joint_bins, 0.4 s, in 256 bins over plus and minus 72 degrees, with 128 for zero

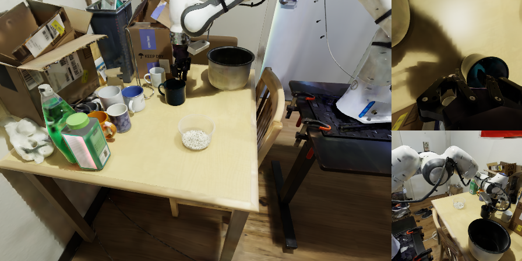R joints -14 55 7 -70 1 124 10, 748 -92 89, 1 11 -99, 36 93 11, 45. Camera 577 784 590, 9 -73 -68, -99 -12 0

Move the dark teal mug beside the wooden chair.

128 128 128 128 128 128 128 123
